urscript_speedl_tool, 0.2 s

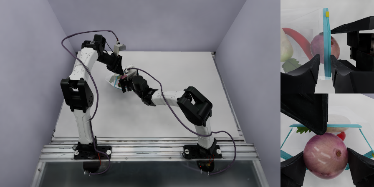R -92 731 521, -59 23 77, 80 0 61, 75. L -113 671 540, 73 68 12, 53 -44 -72, 22. Camera 856, 0 86 50, 100 0 0

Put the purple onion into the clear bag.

speedl(in_tool([0.002, 0.002, 0.000, 0.02, 0.03, 0.01]), a=5) # right
rq_move(55) # right
speedl(in_tool([0.000, 0.000, 0.000, 0.00, 0.00, 0.00]), a=5) # left
rq_move(207) # left
